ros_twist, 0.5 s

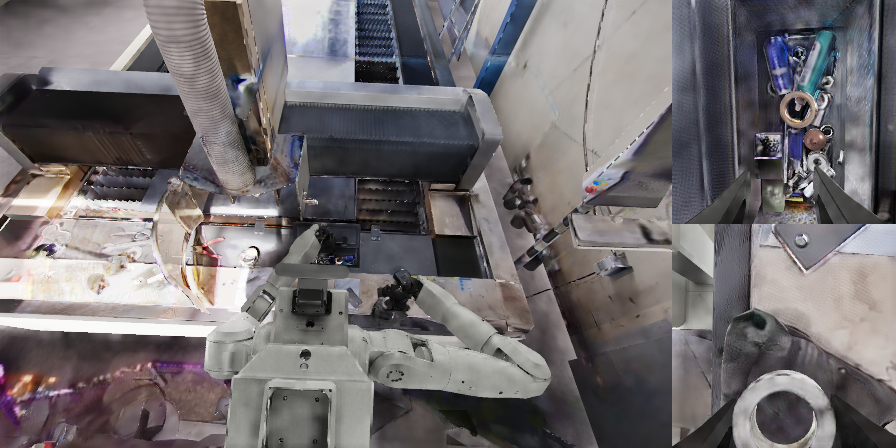R 310 -304 184, -2 39 -92, 100 3 -1, 56. L 604 -45 125, 9 -33 -94, -99 2 -10, 38. Camera -158 -48 1492, 56 -1 -83, 3 -100 3

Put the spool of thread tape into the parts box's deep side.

right_twist: {linear: {x: 0.053, y: 0.038, z: 0.002}, angular: {x: -0.01, y: 0.00, z: 0.00}}
right_gripper: {position: 0.015}
left_twist: {linear: {x: -0.025, y: 0.050, z: 0.037}, angular: {x: -0.10, y: -0.05, z: 0.18}}
left_gripper: {position: 0.043}
